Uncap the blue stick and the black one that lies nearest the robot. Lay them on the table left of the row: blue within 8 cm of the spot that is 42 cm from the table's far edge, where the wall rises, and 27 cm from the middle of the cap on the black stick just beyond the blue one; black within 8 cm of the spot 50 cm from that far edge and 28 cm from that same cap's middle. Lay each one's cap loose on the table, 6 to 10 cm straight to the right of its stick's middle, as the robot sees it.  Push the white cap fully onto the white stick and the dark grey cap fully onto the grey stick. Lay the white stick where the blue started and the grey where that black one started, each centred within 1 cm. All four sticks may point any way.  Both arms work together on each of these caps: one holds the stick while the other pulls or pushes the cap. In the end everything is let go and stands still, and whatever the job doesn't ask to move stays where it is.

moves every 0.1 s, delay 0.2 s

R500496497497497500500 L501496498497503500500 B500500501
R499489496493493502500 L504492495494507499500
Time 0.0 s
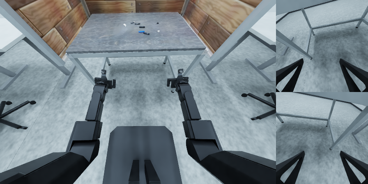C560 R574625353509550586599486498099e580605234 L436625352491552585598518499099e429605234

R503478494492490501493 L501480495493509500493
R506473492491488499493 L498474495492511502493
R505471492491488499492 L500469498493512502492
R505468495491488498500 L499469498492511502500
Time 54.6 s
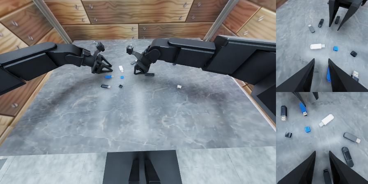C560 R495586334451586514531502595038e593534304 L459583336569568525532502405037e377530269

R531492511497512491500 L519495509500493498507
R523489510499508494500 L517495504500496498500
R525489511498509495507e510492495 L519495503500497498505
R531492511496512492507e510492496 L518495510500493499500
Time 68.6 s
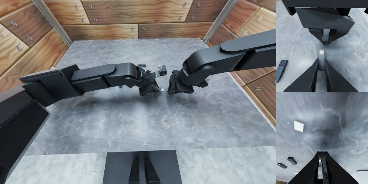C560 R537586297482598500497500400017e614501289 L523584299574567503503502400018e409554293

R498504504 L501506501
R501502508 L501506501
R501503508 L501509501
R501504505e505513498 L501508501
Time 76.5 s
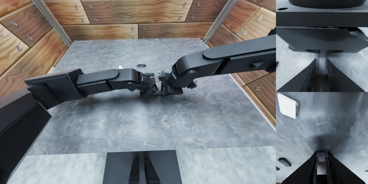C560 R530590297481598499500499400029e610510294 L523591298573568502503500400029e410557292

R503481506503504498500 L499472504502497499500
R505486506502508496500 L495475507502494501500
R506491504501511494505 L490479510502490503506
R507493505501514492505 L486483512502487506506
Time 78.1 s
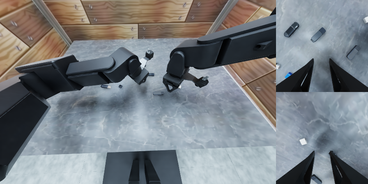C560 R540584300514598484431498428042e601502299 L501584317530591527570499428042e412546298

R509497511495517493500 L487491518496485504500e505468512
R507498509495516495500 L487490518496486504500e504464511
R507499509495516496500e494492501 L484488521497486506500
R507498508494516496500e494490501 L486491518494485503500
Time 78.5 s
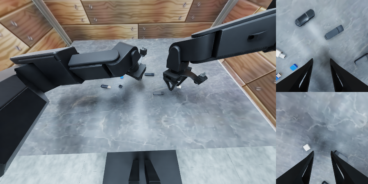C560 R543583302518594471416499446047e599499300 L495585321516596522584498446046e414540301

R510498511495516494500 L487493516493485502500
R508496512495517496500 L487490519494484502500e504472506
R508497510494517497500 L488489520494484502500e504469507
R508498510494517497500e501496499 L485486524497485503500
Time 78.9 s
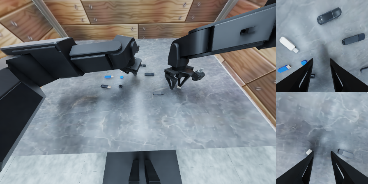C560 R546583302514589457406499467047e598499301 L488585326506599511595498467046e415534303

R509499509493518498500e502496498 L486492518493484501500
R512499510493517497500 L487492517493484500500
R512499510493517498500 L488491519493484499500e502480502
R512500509493518499500 L488489520493484499500e502476503
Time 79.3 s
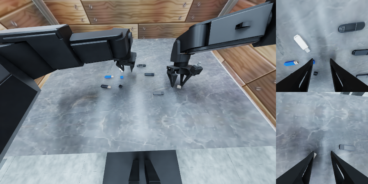C560 R547582304505583444401499490047e598499300 L481585333500600501600500490046e416527305

R511501507493519500500 L484486525497484501500
R510503505492518501500 L486491519494484499500
R507501506496511501500e504499497 L493493511496491498500
R506500506497509501500e502497498 L495492511497492498500e502485501
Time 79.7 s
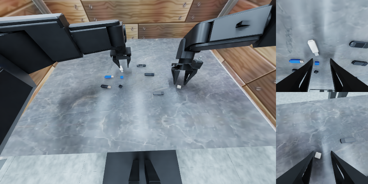C560 R551582306491575435401500514047e601501299 L475584339501599489599500514046e417522305

R509499505496510499500 L496492509496491497500e502482501
R507498507497510500500 L490488517500491500500
R507499506499508500500 L496488510499494498500
R505501504499506500500 L498494506499496499500
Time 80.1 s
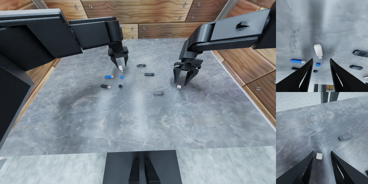C560 R552582306480570431404500527047e603502298 L472585342505598481596500527046e418519306

R503503503499504501500 L500497504499497498500e503488501
R504505502498504501500 L500499505499497498500e503487501
R504504502498505500500 L497495509501498500500
R504504503498505500500 L500494508501497499500
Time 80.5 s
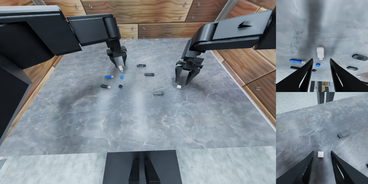C560 R553583308475569431406500534047e604503297 L470586343509597477594500535046e418518306

R503503503499504501500 L502495504
R503502501 L505494502e503491501
R503500501 L506493501e502490501
R502500501 L503490503
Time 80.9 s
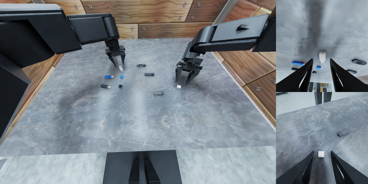C560 R553584308472566431408500538047e605505297 L468587346509597477592501538046e419517306

R502500501 L504488503
R502500501 L504490502
L504493501
L503496500
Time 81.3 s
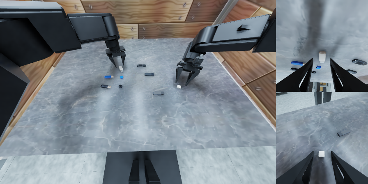C560 R554584308471566431408500539047e605505297 L468587346509597477592501538046e419516306

L503498499
L502498499
L502499499
hold
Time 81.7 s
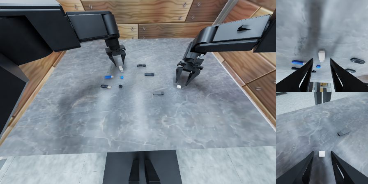C560 R554584308471566431408500539047e606505297 L468586346509597478593500538046e419515306

hold
hold
R500505499500500499491 L501505500499499499491
R500509498501500499491 L501509500499499499491
R499508497500500500495 L500509500499499500495
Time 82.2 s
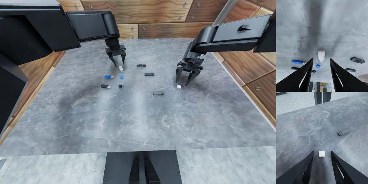C560 R554584308471567432408500539044e606505297 L469585346509597478593500538044e419515306

R499507496 L499511499
R499507498 L499514499
R499509498 L498516499
R499508498 L498513499
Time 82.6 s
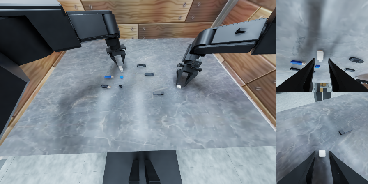C560 R554587308471568432408501540037e606507297 L469586346510597479593499537037e420515306

R499508499 L498512500
R499508499 L499512500
R499506499 L498511500
R498503499 L498509499
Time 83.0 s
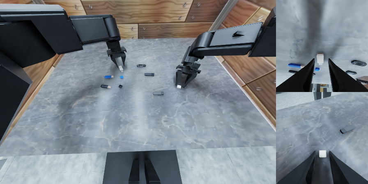C560 R554589308471567432408500540037e606508297 L469589346510597478593499537037e420517306

R498502500 L498506500
R498502499 L498506500
R499502499 L498506500
R499502499 L498506500
R499501499 L499505499
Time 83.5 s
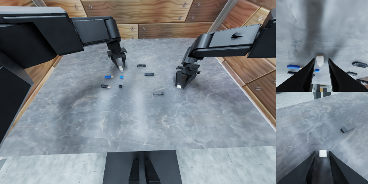C560 R554590308470567432409501540037e606509297 L470590346510597478593499538037e420518307

R499502499 L499503500
R498502499
R498501499
hold
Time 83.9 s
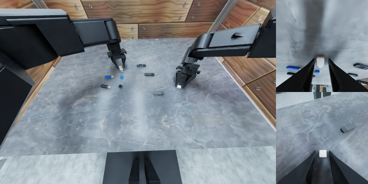C560 R554590308470567432409501540037e606509297 L469591346510597477592500538037e420519307

hold
hold
R500501499499499500463 L500501500500500500463
R500501499499499500463 L500501500500500500463
R501501500500500499479 L501501499500500500478
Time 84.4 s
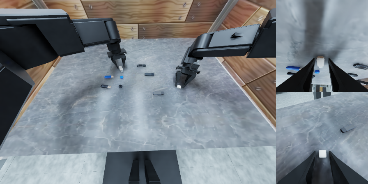C560 R554590308471567432408500540029e606509298 L469591346510597477592500539030e420519307

R502500500500500499483 L500501499500500500482
R502500500500500500483 L501501499500500500482
R502500501501500500483 L500501499500500500482
R502491500 L500490499
R501482500 L500479499
R501479501 L500475501
